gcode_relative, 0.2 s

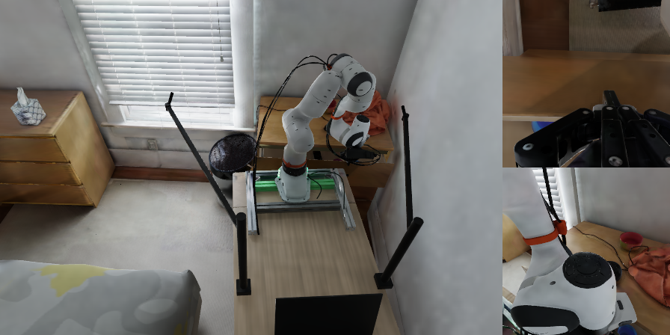R 177 -359 -51, 8 0 -100, 9 100 0, 0. Camera -1206 252 1310, 71 -2 -71, -3 -100 0

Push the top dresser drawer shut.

G91 G1 X19.1 Y-2.3 Z0.2 A0.1 B-1.0 C0.2 S0.2
